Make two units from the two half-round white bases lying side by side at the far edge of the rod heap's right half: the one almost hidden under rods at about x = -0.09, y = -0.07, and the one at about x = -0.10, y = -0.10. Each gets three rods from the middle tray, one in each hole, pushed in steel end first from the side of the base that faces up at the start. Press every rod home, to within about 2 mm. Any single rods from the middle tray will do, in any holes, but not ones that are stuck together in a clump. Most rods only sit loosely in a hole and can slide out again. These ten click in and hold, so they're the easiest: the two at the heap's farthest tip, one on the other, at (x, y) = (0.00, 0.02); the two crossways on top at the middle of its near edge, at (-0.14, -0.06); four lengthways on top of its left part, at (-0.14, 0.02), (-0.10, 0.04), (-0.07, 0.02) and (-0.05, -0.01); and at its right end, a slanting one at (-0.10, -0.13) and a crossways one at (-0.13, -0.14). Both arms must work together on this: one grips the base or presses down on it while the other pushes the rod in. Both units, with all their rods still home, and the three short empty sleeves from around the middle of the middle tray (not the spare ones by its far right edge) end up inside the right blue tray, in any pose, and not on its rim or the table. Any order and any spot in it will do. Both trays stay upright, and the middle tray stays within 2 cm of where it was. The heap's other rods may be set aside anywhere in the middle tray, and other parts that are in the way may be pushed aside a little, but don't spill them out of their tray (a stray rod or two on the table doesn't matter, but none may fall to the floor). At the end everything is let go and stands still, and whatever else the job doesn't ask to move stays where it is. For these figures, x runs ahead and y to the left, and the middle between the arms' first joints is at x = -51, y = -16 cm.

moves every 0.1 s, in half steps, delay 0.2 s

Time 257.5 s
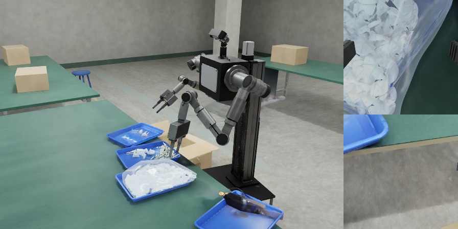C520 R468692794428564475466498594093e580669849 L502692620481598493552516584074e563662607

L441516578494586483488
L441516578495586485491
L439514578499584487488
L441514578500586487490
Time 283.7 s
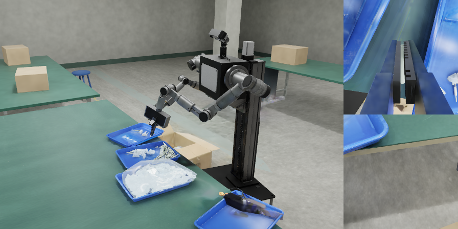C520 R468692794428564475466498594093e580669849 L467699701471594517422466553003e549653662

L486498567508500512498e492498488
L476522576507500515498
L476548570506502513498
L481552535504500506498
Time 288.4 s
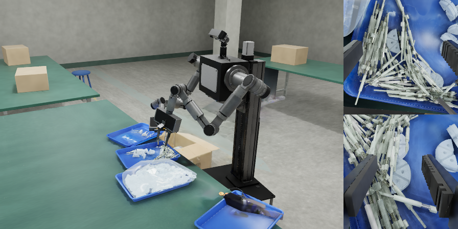C520 R485707678502564424400501499036e522679792 L486688646476597502431481570064e552659625

hold
hold
R487506500500498500477
R477514500500498500477
R483522500500498500482
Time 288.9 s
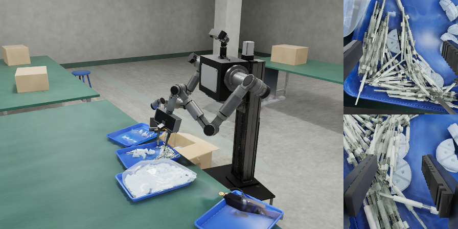C520 R485708678502564424400501499036e522679792 L486688646476597502431481570064e552659625

R494528500500498500491
R505516498500500500504
R515502495500500500507
R516500497500500500514
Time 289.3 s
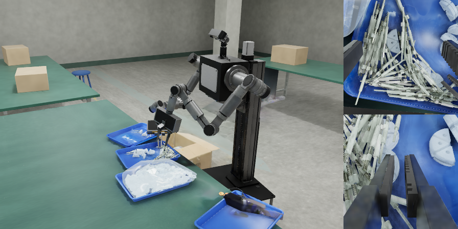C520 R482712677503564424400501497010e521679792 L486688646476597502431481570064e552659625

R513500499500500500511
R511500498500500500509
R509500499500500500506
R506502500
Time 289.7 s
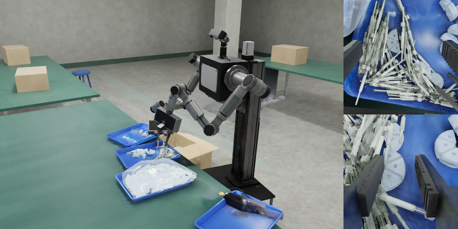C520 R483712677501564423400500498027e522679792 L486688646476597502431481570064e552659625

hold
hold
hold
hold
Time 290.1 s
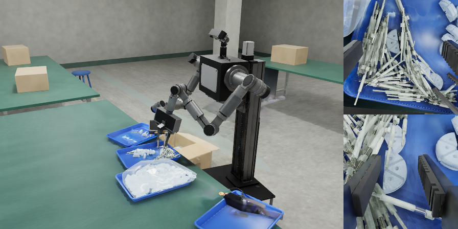C520 R484712676501564423400499498030e523680792 L486688646476597502431481570064e552659625

R504506500
R509512499
R508514496
R504516495
R503514497
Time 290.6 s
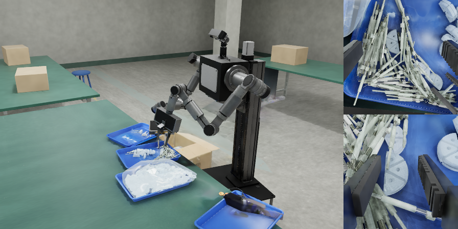C520 R484712676501563423400500499030e524680792 L486688646476597502431481570064e552659625

R504512500
R504508501
R503508503
R503508503
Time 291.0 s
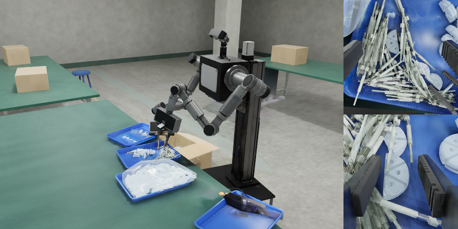C520 R484713675501563422400500499030e524680792 L486688646476597502431481570064e552659625

R503506503
R503506503
R504506501
R504506501
R503506503
R503508503
R503508503
R503506503
R503506503
R504506501
R500500494
R495496485
R484500492
R477502500
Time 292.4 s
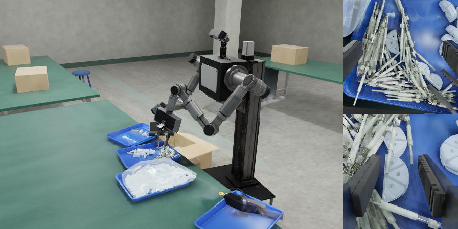C520 R484714674501563422400500499030e524679791 L486688646476597502431481570064e552659625

R485500507
R493500512
R497500509
R500500506
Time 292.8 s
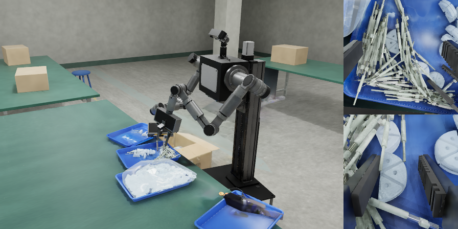C520 R483715674502564424400500497031e522678790 L486688646476597502431481570064e552659625

R499500504
hold
hold
hold
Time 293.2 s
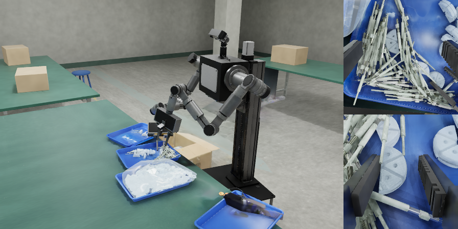C520 R483715675502564423400500497031e522679791 L486688646476597502431481570064e552659625

R507498498500498500493
R513500499500500500493
R507500498500500500473
R503500499500500500475
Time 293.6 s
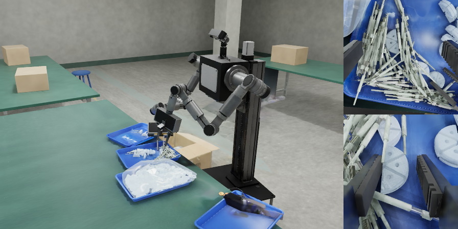C520 R483715675502564423400500497027e522679791 L486688646476597502431481570064e552659625

R500500500500500500482
R498500499500500500482
R498500499500500500482
hold
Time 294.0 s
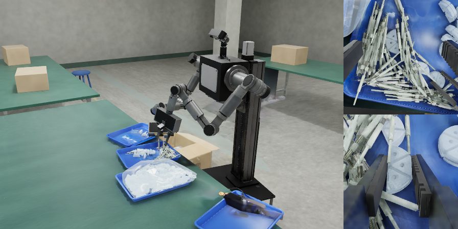C520 R484715675502564423400500497019e522679791 L486688646476597502431481570064e552659625

hold
R498498499508500501490
R496494499519500501490
R498494499527500502490
R498496499531500503490
R496494499533500502490
R496492499533500502490
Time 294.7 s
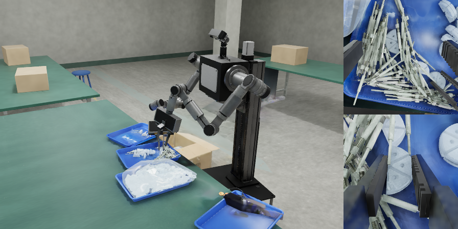C520 R484715675502575434400501497019e517675784 L486688646476597502431481570064e552659625

R498492499533498504490
R499490504533498504490
R497484509527500502490
R495482513523500502490
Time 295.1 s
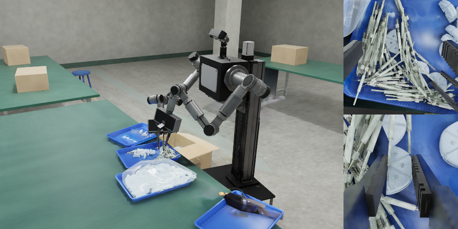C520 R484714675502590456400501497019e510665772 L486688646476597502431481570064e552659625

R497484514510500502490
R497484514496500499490
R498490512
R497496508
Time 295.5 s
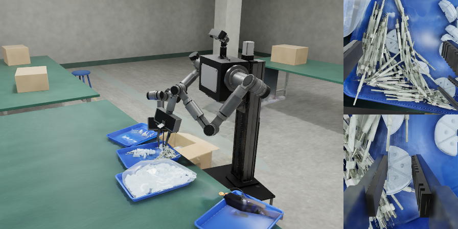C520 R483711678501594467400500497019e507658766 L486688646476597502431481570064e552659625

hold
Re508502496
Re508502496
hold
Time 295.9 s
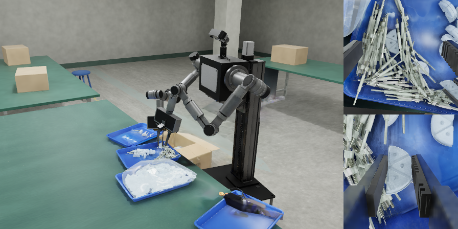C520 R482710680501594466400500497019e507659768 L486688646476597502431481570064e552659625

hold
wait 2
R498484506 L508508501498508493495
R494470511 L516518502499514487495
R487448525497498503490 L535530504499528474477
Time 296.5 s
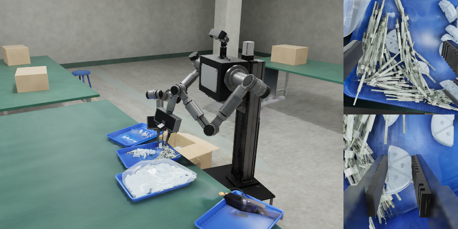C520 R483709680502594466400501497019e507659768 L486688646477597502432482571063e551659625

R479426539494496504490 L549540505501542464478
R452432555474482514490 L553546507502544465470
R428440563454468526490 L556550510504542467478
R414458571449468534490e506568634 L545546512503524480486
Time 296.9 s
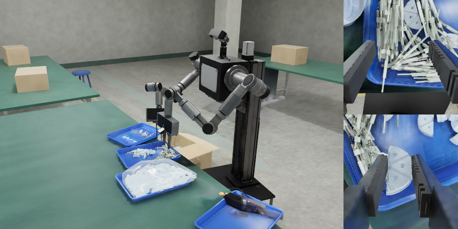C520 R479696686500592460400496492019e504661773 L494696648498600504449495586038e550657624

R409464569444468541490e525564639 L530540511503508492493
R410468571445472544490 L523530508
R410470571446476548490 L515518506
R419472564451482546490 L508512503
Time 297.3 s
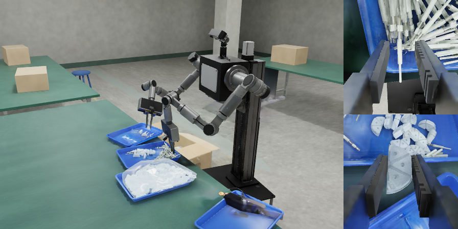C520 R461686700492567426411461474019e505673800 L503705650512599506463499593020e551658623

R430476557458490540490 L504508501
R445482544467494531490
R458486533476496523490
R473488520483498517490
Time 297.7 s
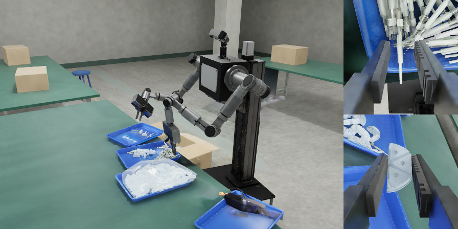C520 R444679713486533407434426484019e513678817 L505707650512599506464499593020e553660623

R486492510488498510490
R492494505493498506490
R494498504497500503490
hold
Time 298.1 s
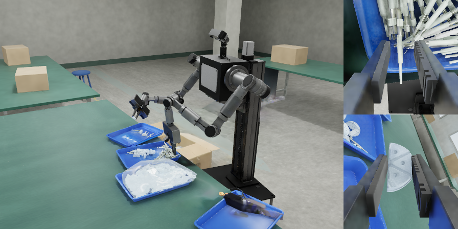C520 R439677717484520403444418492019e514679817 L505707650512599506464499593020e553660623

hold
hold
hold
L513504505501496496493
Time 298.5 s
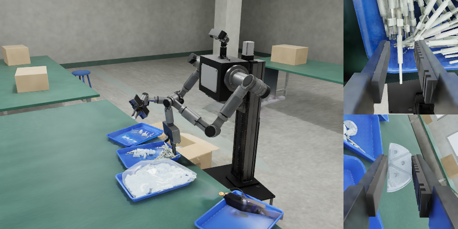C520 R438677717484519403445417493019e514679817 L505707650512599506464499593020e553660623

L524508509503494492493
L518514504
L508520501
L506516502
L504510501
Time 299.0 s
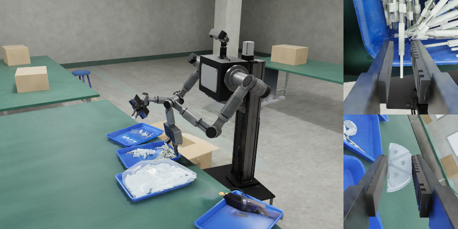C520 R438677717484519403445417493019e514679817 L508710651515599507461500592014e555662624

L502504501
hold
hold
hold
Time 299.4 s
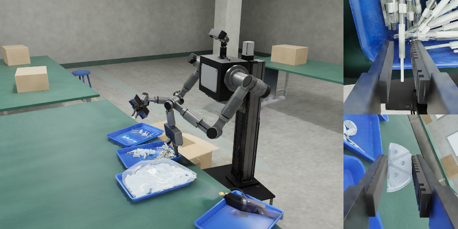C520 R438677717484519403445417493019e514679817 L508711651515599507461499592014e556663624

L502502501499500502500
L502504501498498506500
L502504501
L504504501499498502500
L502504501
L502504501
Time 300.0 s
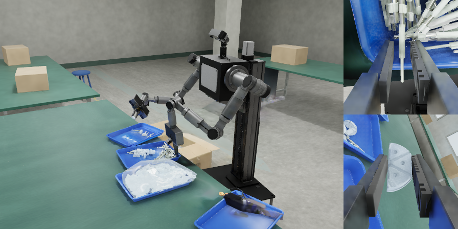C520 R438677717484519403445417493019e514679817 L508711651511599506460499592014e557664624

L502502501
L502502501
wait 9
L503502499500500500487
L503502499500500500487
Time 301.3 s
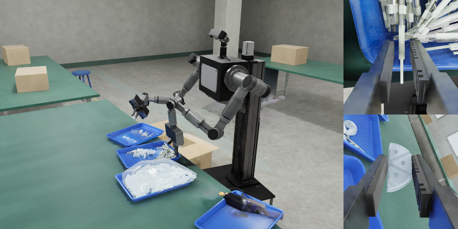C520 R438677717484519403445417493019e514679817 L508711651511599506460499592013e557664624

L503502499498500499495
hold
hold
hold
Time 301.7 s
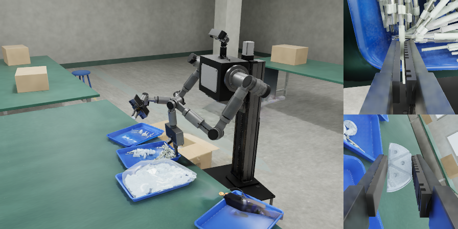C520 R438677717484519403445417493019e514679817 L508711652510599506459499591003e557664624

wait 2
L508494503504500495498
L511488504505500491498
L511488504506502485498
L505490504509502482498
L503490503509500480498
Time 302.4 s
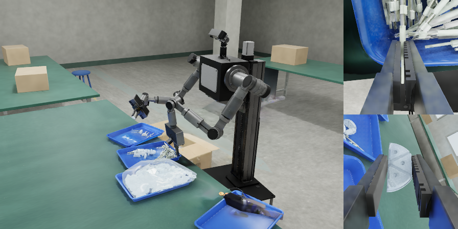C520 R438677717484519403445417493019e514679817 L510710652516598508460499591003e556663624

L503488503509500482498
L497476501507500488498
L492468497503500491498
L492472497
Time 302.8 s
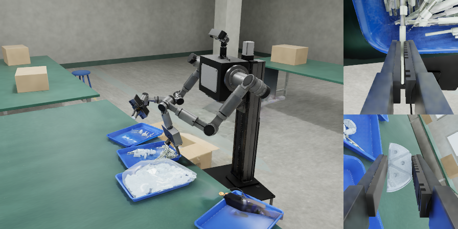C520 R438677717484519403445417493019e514679817 L511709652529595513460499592003e551659625

L492478497
L496486499
L497492501
hold
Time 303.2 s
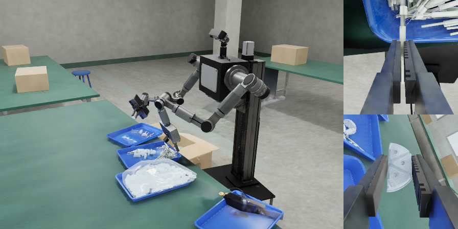C520 R438677717484519403445417493019e514679817 L510703652532593515460499592003e547654625

hold
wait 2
L500484500
L500468500
L477454528509490510498
